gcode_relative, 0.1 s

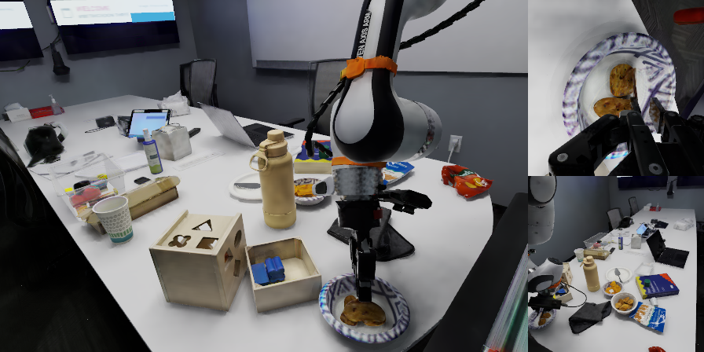R 256 184 59, -32 36 -88, -55 68 48, 18. Camera 65 546 484, 69 -59 -43, -68 -73 -10

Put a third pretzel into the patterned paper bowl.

G91 G1 X0.0 Y0.0 Z0.0 A-0.1 B0.0 C-0.1 S22.2
